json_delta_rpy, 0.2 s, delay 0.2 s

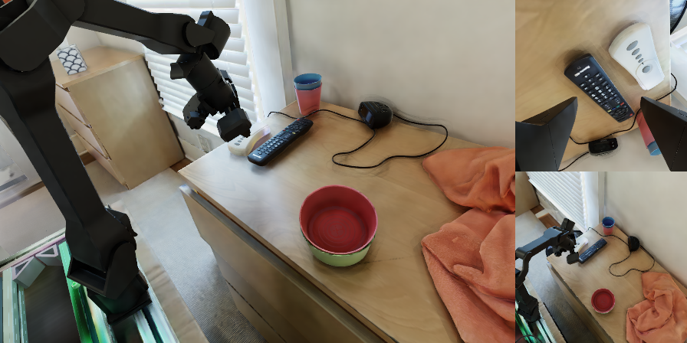R 350 183 110, 41 9 -91, 30 93 23, 61. Camera 100 -363 430, 34 71 -61, 82 -54 -17

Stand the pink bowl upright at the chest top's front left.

{"arm": {"position": {"x": -0.9, "y": -29.0, "z": 9.1}, "rotation": {"roll": 5.1, "pitch": 4.0, "yaw": -20.4}, "grip": 0.61}}
